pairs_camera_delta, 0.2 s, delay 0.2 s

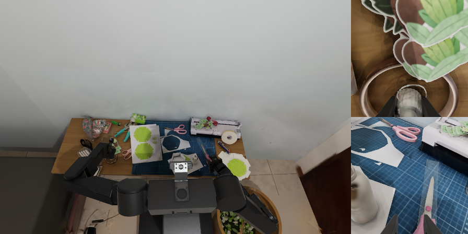R 223 281 1349, -48 -43 77, 83 -50 24, 24. L -464 290 1415, -1 56 83, 99 11 -6, 24. Camera 1354, 2 -57 -82

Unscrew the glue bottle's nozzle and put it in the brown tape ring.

R: position x=+2 y=-60 z=+14 rotation rx=-1.5 ry=+3.4 rz=-9.7 grip=+1 | L: position x=-2 y=+1 z=+0 rotation rx=-0.1 ry=-0.2 rz=+0.3 grip=+23
